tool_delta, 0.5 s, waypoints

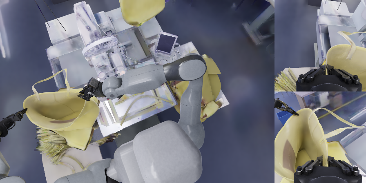R -346 868 211, -77 64 2, 19 20 96, 15. L -644 868 125, 1 78 62, 93 -23 27, 7. Camera 1594, 0 97 26, 100 0 0

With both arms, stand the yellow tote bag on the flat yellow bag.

R489506515500499501493 L496490518501499501493
